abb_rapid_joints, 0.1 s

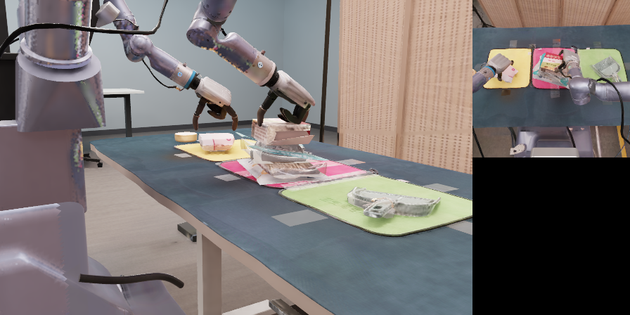R joints 75 -95 35 -88 13 71 -49, 487 -21 119, 13 80 -59, 98 -19 -3, 94, tips -43 69 133, -52 152 134, -60 80 103, -62 71 73, -74 69 56. L joints -50 -66 -8 -91 45 34 48, 457 275 76, -2 -3 -100, 92 -40 -1, 99, tips 4 60 143, 13 149 149, 30 78 108, 41 74 87, 54 72 71. Camera -102 -858 246, 48 85 -20, 87 -49 0
T_ROB_R: MoveAbsJ [74.5,-94.6,34.9,-88.4,12.8,71.3,-49.4], vmax, fine, tool0;
T_ROB_R: g_MoveTo 94.2;
T_ROB_R: Set_thumb [-43.2,68.5,132.6];
T_ROB_R: Set_index [-52.3,152.3,134.1];
T_ROB_R: Set_middle [-59.5,80.5,103.1];
T_ROB_R: Set_ring [-62.3,70.7,73.2];
T_ROB_R: Set_little [-74.3,68.9,55.7];
T_ROB_L: MoveAbsJ [-49.7,-65.7,-7.8,-91.3,44.9,34.0,48.4], vmax, fine, tool0;
T_ROB_L: g_MoveTo 99.0;
T_ROB_L: Set_thumb [4.1,60.0,142.9];
T_ROB_L: Set_index [13.1,149.0,149.5];
T_ROB_L: Set_middle [29.7,78.3,108.1];
T_ROB_L: Set_ring [41.4,73.5,87.2];
T_ROB_L: Set_little [54.4,71.7,70.7];

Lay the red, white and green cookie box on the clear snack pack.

T_ROB_R: MoveAbsJ [74.0,-94.3,34.7,-88.4,12.3,70.4,-49.5], vmax, fine, tool0;
T_ROB_R: g_MoveTo 103.0;
T_ROB_R: Set_thumb [-43.4,67.2,133.1];
T_ROB_R: Set_index [-52.3,152.2,134.1];
T_ROB_L: g_MoveTo 102.8;
T_ROB_L: Set_thumb [4.1,60.6,142.7];
T_ROB_L: Set_index [13.2,148.8,149.5];
